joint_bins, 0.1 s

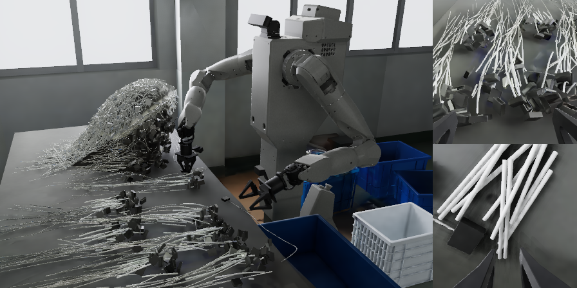R joints -58 -52 95 106 60 52 52, 441 -173 23, -1 0 -100, -48 88 1, 23. L joints -38 12 28 -123 19 23 16, 392 450 146, 93 2 -38, 1 -100 -2, 89. Camera 968 1699 872, -32 -88 -34, -94 34 0

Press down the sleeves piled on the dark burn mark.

128 128 128 129 127 128 129 69 128 128 128 128 128 128 128 252
